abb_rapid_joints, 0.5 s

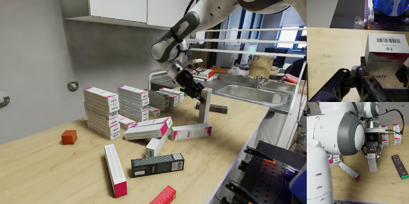R joints -6 36 -5 -91 -8 71 -12, 424 -124 113, -83 -1 -56, -1 100 1, 47. Camera 135 569 365, 62 -70 -35, -75 -66 2
MoveAbsJ [-5.8,35.9,-5.4,-90.8,-8.1,71.2,-12.1], vmax, fine, tool0;
g_MoveTo 47.4;

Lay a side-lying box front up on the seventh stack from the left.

MoveAbsJ [-5.8,35.3,-5.4,-90.7,-8.4,71.1,-11.8], vmax, fine, tool0;
g_MoveTo 5.9;
